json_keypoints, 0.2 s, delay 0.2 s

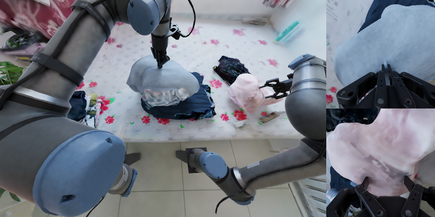R 446 -825 189, 13 42 -90, -73 -57 -38, 88. L 537 -41 370, 0 -1 -100, -80 -60 0, 9. Camera 91 -26 761, 40 -5 -92, -5 -100 3
{"right": {"points": [430.0, -875.2, 297.1, 484.9, -793.7, 209.6, 406.5, -855.4, 169.2]}, "left": {"points": [537.0, -40.6, 489.8, 525.7, -50.1, 369.8, 549.1, -32.4, 369.8]}}

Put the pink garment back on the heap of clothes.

{"right": {"points": [431.4, -872.1, 294.3, 486.2, -790.5, 206.9, 408.1, -852.3, 166.4]}, "left": {"points": [537.0, -40.5, 489.7, 529.3, -47.4, 369.7, 545.5, -35.1, 369.7]}}
